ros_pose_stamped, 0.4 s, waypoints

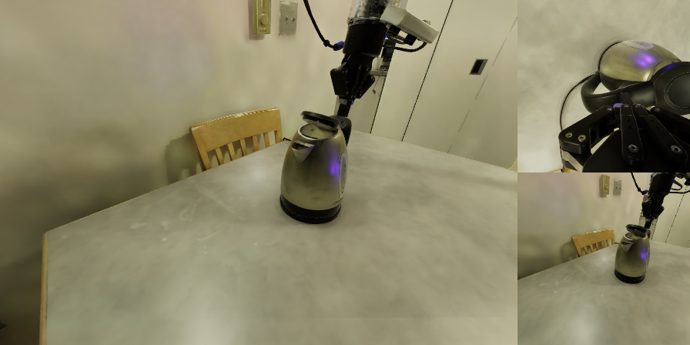R 620 11 235, 0 20 -98, 19 96 20, 0. Camera 383 477 363, 65 -56 -52, -66 -76 -1
pose: {position: {x: 0.6198, y: 0.0113, z: 0.2355}, orientation: {x: -0.093, y: -0.990, z: -0.101, w: 0.011}}
gripper: {position: 0.0000}

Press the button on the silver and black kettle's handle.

pose: {position: {x: 0.6198, y: 0.0112, z: 0.2357}, orientation: {x: -0.092, y: -0.990, z: -0.103, w: 0.014}}
